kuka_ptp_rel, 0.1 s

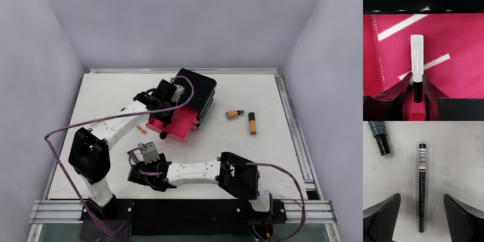R joints 80 118 82 -31 34 51, 151 125 48, 61 23 -76, 37 -93 1, 58. L joints -35 103 86 -43 -4 -7, 353 69 150, 46 -23 -86, -46 -89 0, 14. Camera -147 7 965, 51 0 -86, 0 -100 0

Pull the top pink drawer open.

R: PTP_REL {A1 0.02, A2 0.19, A3 -0.35, A4 0.56, A5 -0.02, A6 -0.04}
R: GRIP(39.7)
L: GRIP(0.0)
